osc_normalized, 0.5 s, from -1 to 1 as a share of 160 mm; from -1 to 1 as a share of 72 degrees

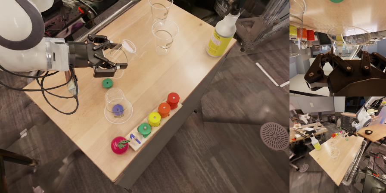R 587 -18 110, 49 80 -35, -84 54 5, 72. Camera 897 -267 601, -30 34 -89, 74 67 1

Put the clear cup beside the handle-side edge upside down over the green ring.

[0.001, 0.000, -0.050, 0.000, 0.002, 0.000, -0.66]
